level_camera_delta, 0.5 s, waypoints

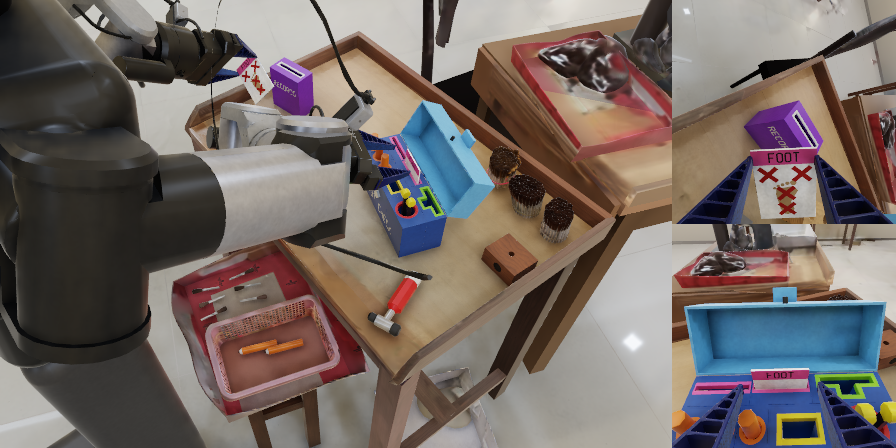R 103 725 711, 89 34 30, 32 0 -95, 64. L -183 709 954, 52 56 64, 70 -71 5, 55. Camera 853, 0 79 62, 100 0 0

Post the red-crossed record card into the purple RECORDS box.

R500500500500500500501 L514482506576527518459
